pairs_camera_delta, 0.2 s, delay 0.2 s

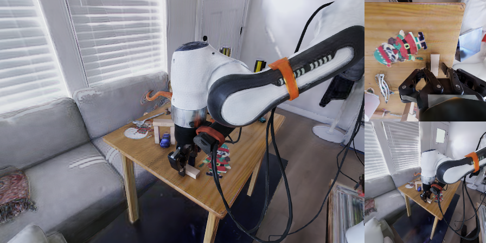R 14 138 569, -1 85 53, -61 41 -68, 46. Camera 433, 1 -85 -53

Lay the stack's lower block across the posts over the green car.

position x=+2 y=+1 z=+0 rotation rx=-0.1 ry=+0.2 rz=-0.4 grip=+1
